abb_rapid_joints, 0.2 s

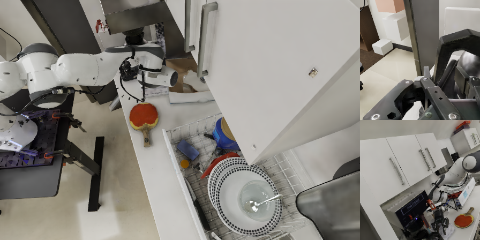R joints -4 63 24 -70 33 84 52, 513 330 131, -72 62 -31, 67 73 -10, 40. Camera 739 -510 1071, 3 45 -89, 100 -8 -1
MoveAbsJ [-4.1,62.6,24.2,-70.3,32.7,83.9,51.9], vmax, fine, tool0;
g_MoveTo 40.4;

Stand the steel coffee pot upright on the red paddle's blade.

MoveAbsJ [-4.3,59.8,25.3,-77.3,34.5,89.2,49.6], vmax, fine, tool0;
g_MoveTo 41.1;
